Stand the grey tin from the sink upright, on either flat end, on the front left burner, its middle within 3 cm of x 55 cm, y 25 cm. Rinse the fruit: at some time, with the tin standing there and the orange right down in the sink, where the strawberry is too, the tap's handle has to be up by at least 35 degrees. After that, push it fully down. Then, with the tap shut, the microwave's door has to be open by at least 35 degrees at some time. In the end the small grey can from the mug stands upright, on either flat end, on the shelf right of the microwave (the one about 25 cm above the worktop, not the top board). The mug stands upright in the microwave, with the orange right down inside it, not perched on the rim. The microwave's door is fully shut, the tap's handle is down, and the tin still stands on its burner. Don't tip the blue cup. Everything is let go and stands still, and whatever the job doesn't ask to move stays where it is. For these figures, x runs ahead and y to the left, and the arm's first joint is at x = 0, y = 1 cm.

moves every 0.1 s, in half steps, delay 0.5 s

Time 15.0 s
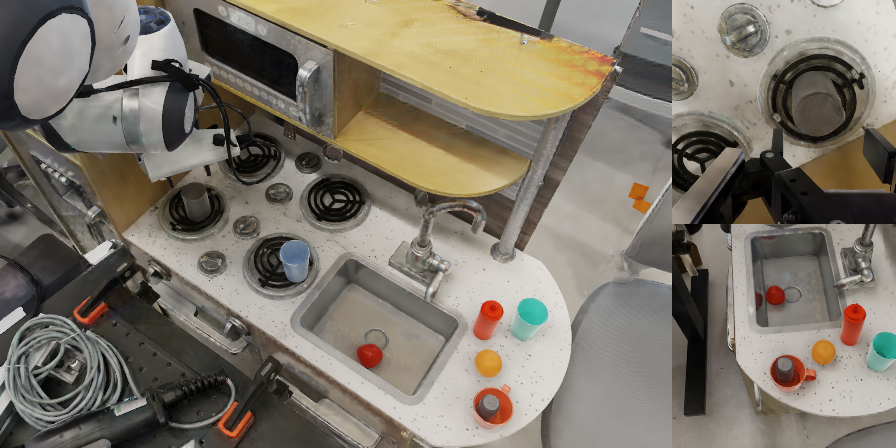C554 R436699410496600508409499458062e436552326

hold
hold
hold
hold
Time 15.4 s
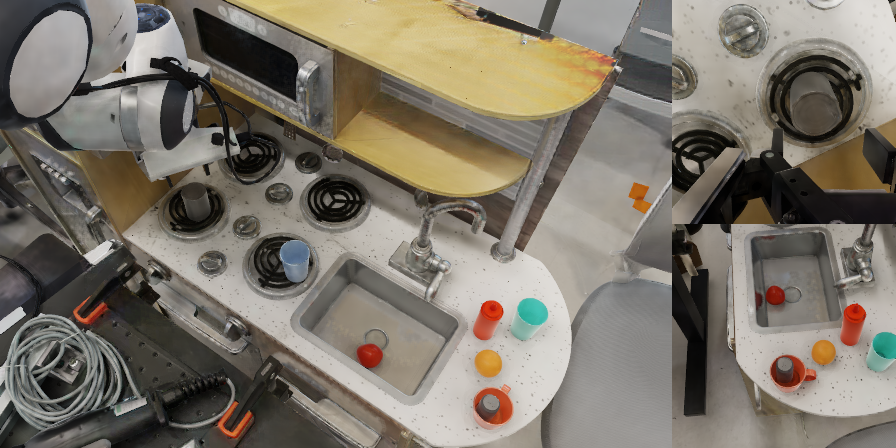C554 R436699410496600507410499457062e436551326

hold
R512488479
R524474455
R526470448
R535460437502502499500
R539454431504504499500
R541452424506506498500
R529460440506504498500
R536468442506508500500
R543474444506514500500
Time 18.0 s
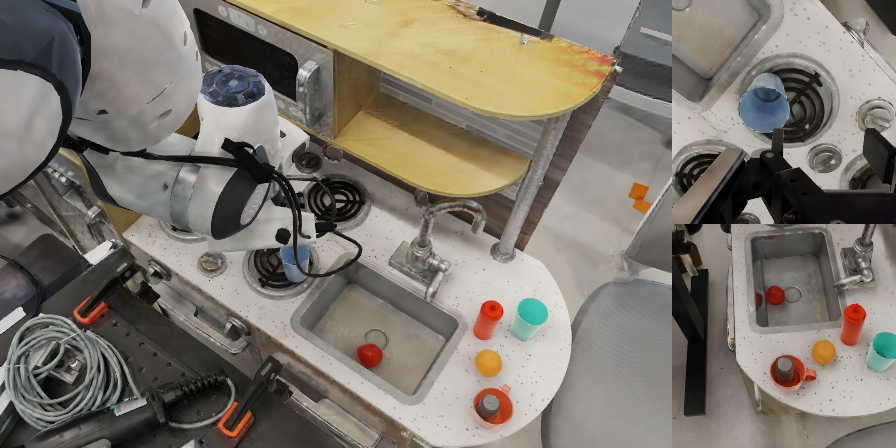C554 R473691373498600510401499487062e448538303

R571490452506522498500
R558490463505516496500
R561490462505518496500
R564490463507520496500
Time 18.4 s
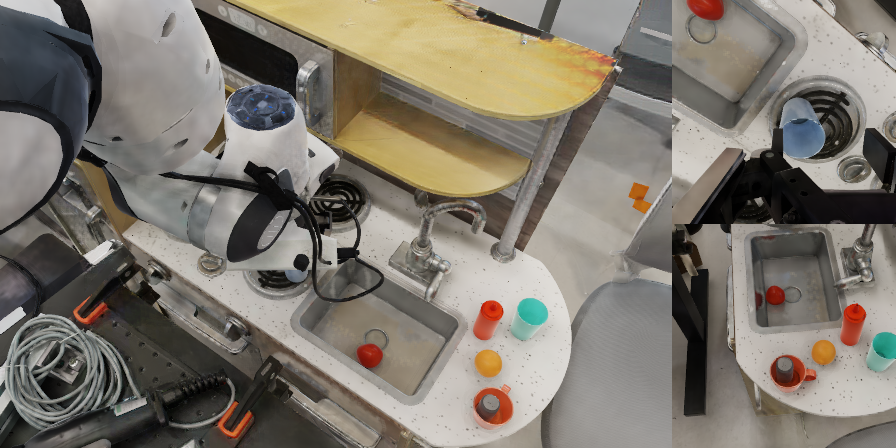C554 R482691366499599511400500497062e451537299

R575490458507522496500
R561492466505516496500
R566492464505518496500
R571492465505520496500
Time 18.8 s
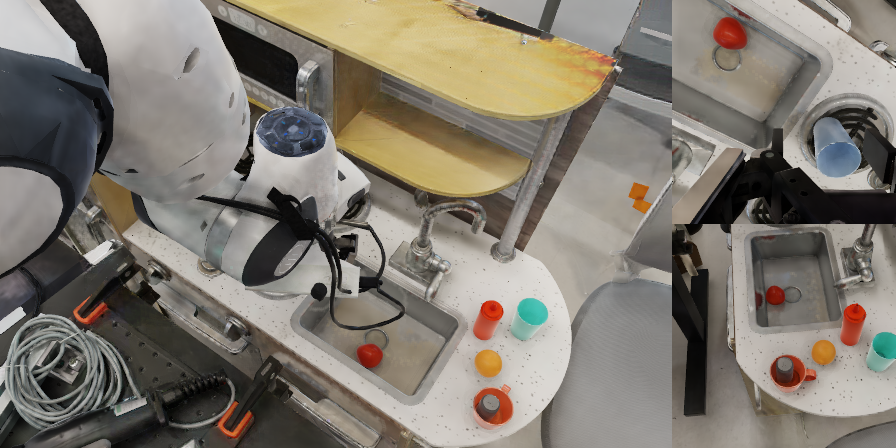C554 R491691359500599512400499507062e453537295

R580494460505522496500
R564496471505518496500
R570498470505518496500
R574502468505520496500
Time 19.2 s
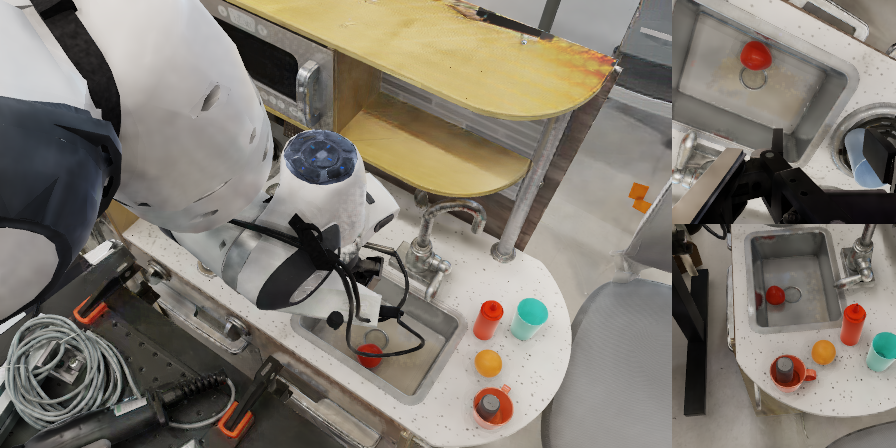C554 R500691352502599513402499517062e456537290

R585504465506522498500
R569508474504516499500
R574512477504516499500
R579516479502516499500
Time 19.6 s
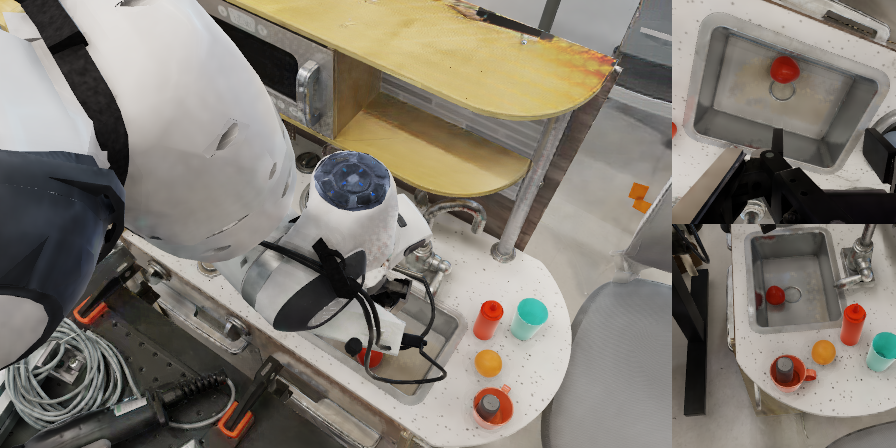C554 R509690345504599514404500527062e458538286

R590518480502518499500
R575516487502514499500
R581520491502514499500
R588524493502514499500
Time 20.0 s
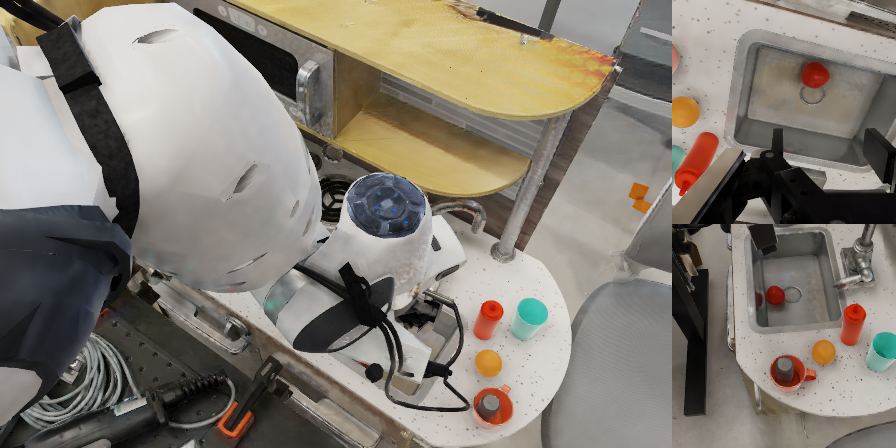C554 R519689338506599515407500537062e460539283

R601526493500514500500
R581524498500512500500
R587528502500512500493
R590532505503512501493
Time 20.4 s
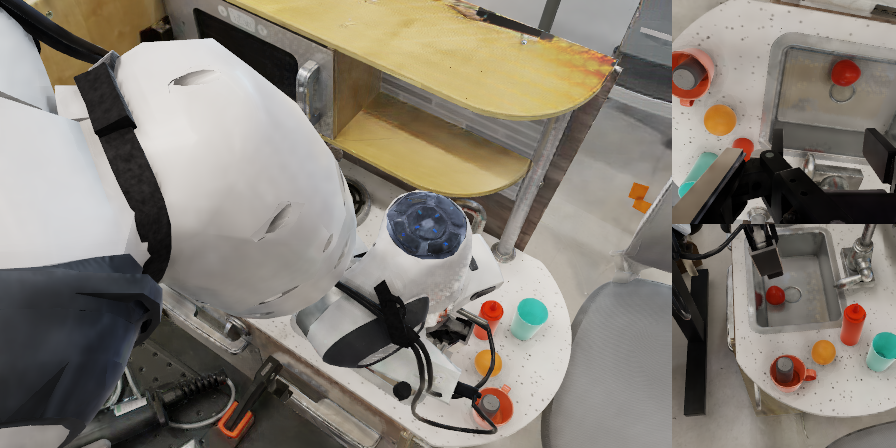C554 R529690335508599515410500544062e463542281

R600536506502514499500
R595552508502512499500
R579564511500510500500
R563570514500508500500
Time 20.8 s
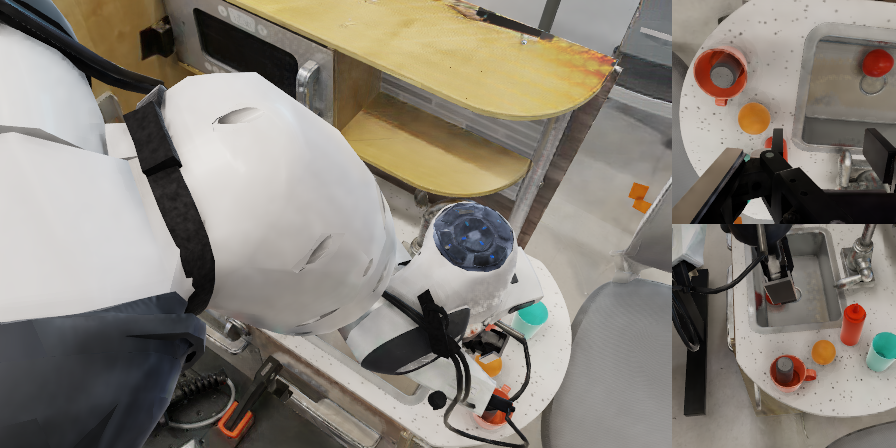C554 R539691333509599515413501549061e466546280

R548562514
R536554514
R528546514
R521538514
